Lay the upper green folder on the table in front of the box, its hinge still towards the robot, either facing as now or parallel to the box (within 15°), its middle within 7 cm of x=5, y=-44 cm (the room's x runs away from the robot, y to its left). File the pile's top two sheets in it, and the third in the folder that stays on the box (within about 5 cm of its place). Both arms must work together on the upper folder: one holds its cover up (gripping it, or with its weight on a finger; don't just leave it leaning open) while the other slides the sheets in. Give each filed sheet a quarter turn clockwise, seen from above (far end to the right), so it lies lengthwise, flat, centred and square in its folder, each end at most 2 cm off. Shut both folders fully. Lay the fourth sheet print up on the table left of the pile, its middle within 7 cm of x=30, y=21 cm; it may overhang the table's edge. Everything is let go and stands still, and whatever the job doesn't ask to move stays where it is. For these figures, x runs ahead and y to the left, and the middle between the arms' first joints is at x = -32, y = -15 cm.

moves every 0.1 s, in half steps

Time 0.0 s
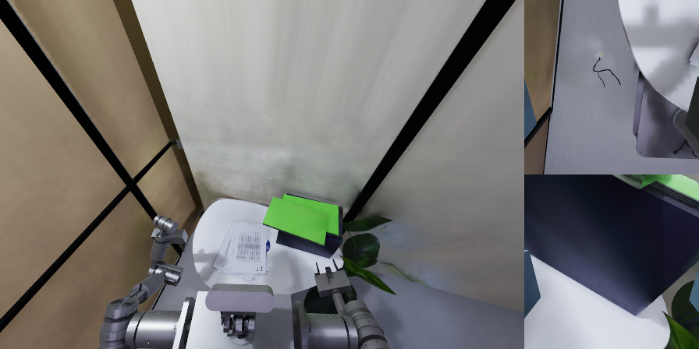C547 R593775347500536593595471511082e600752216 L387773369498600502600502500083e384748326

R492498503496506510473 L518510494498490499460
R482500506493510520474 L538518493498480499460
R463494513490522542487 L573536486497464495460
R450492518486532556500e456544554 L601550479494450492469
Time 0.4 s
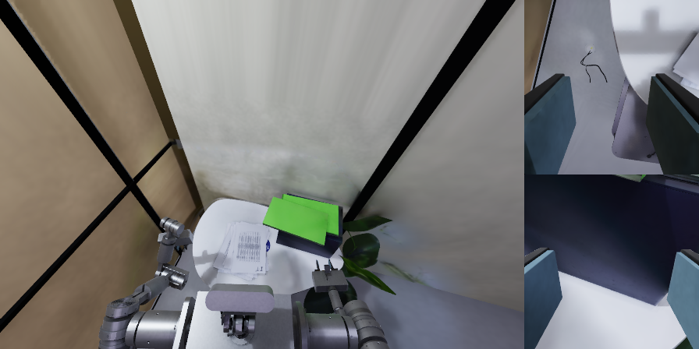C547 R588775348504543590600495498057e592756221 L397779366500600500597500522033e393751324

R441486523489536562500e426544561 L612558475492448491480
R442486524493538560500 L612558475492448491492
R438486526500542561500 L613556473492446491500e569524454
R435486526506544558500e366492529 L613556473494446492500e559520453
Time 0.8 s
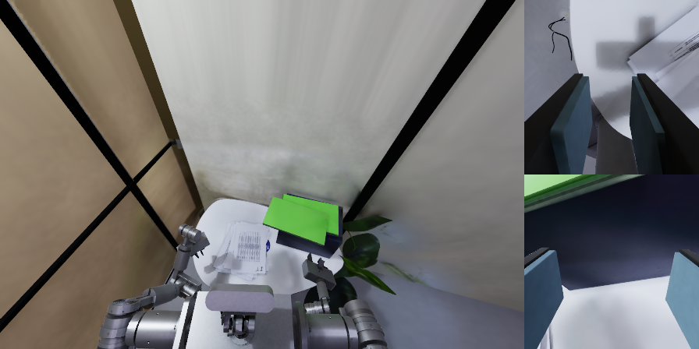C547 R577772354511548587587538468056e570761231 L420791361508600496580496560020e410757315

R437490524514544554500e396476510 L607556474492446493500
R439490524522544551500 L610556474492446491500
R440494520529542549500 L613556473492446491500e543514450
R442492521536538547500e506506511 L611556472492446491500e511518459
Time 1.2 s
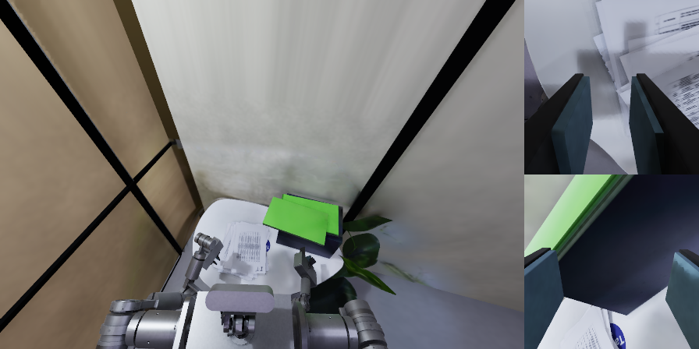C547 R565769359523538590551574456056e558759234 L443804356517598496547496588020e421760304

R440492520544532546500e529520522 L606556473492448493500
R441488523553530549500 L606556473492448493500
R441488523562524551500 L599556477495452493500
R441488523568522553500e550542589 L588558478497458495500e496510480
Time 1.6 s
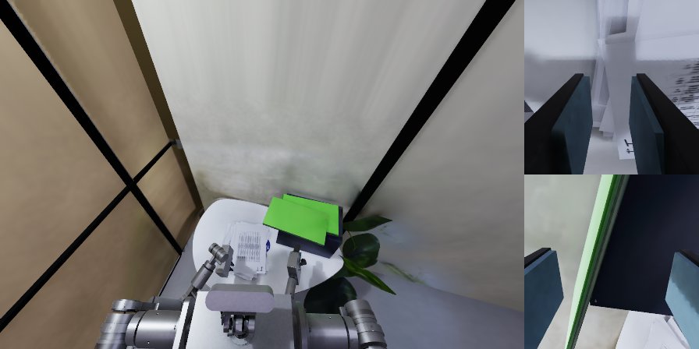C547 R555767363533517593516596477056e562762241 L464816352523597499509499600020e422763298

R464488548557516541500e546542612 L551544486497476497500e485508495
R488488572543508527500e533532618 L515532495500494500500
R507494559518502507500 L503514503
R511500536
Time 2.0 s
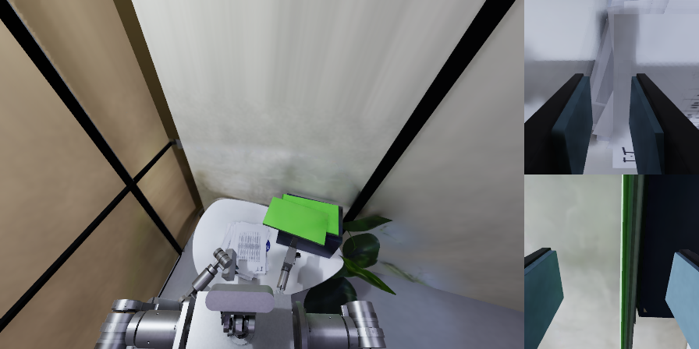C547 R553764374537499593498600501056e567768259 L469822350525597499502501600020e420764297

R507502517 L503496503e477500520
R503502503e515504513 L503496503e477500520
R501504498e513502509 L499500504
hold
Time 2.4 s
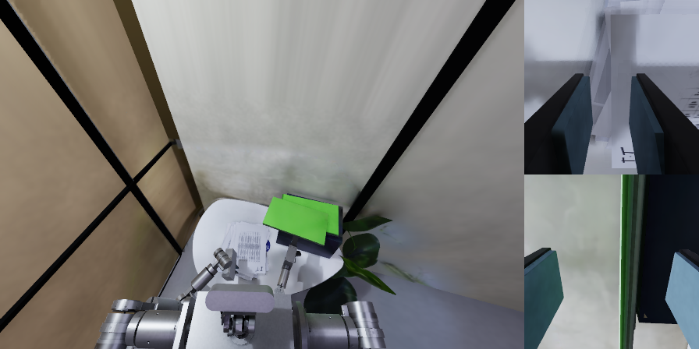C547 R554765376537500593498600501056e569768262 L469822350524597499503500600020e417764299

R501504498
R501504498
R501504498
hold
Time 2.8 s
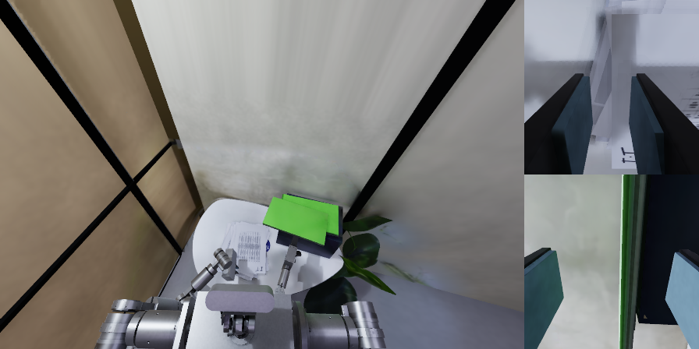C547 R554765376537499593499600501056e569768262 L469822350524597499502500600020e417764299

hold
hold
R505504510500500500494
R509506521500500500494
R518508537500500500487
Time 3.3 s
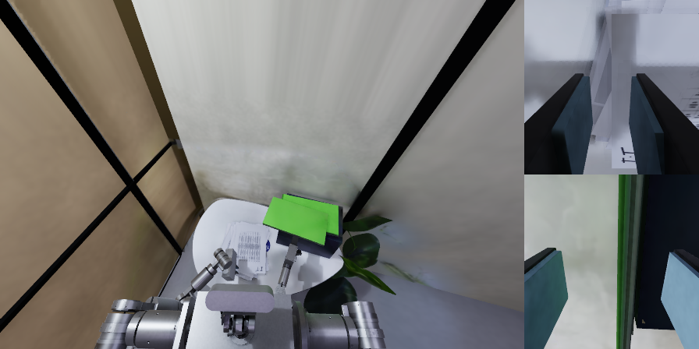C547 R555766378536500593499600501048e570769264 L469822350524597499502500600020e417764299

R525510551500500500487e529504555
R521508542500500500491e532502552
R514502530501500498495
R507502514501500498487
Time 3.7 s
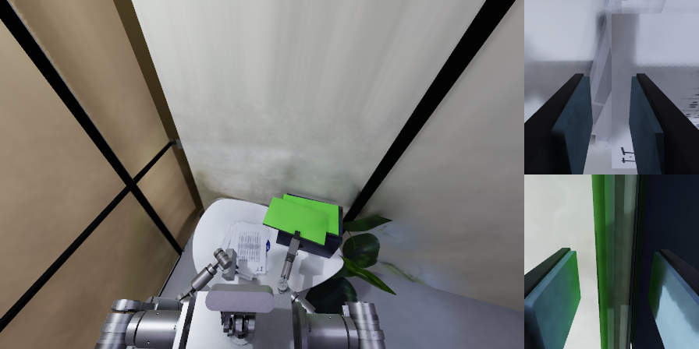C547 R559768386536500593499600500034e574769272 L469822350524597499502500600020e417764299

R502498504500500500487
R500500500500500500487
R500500500500500500487
R500500500500500500488
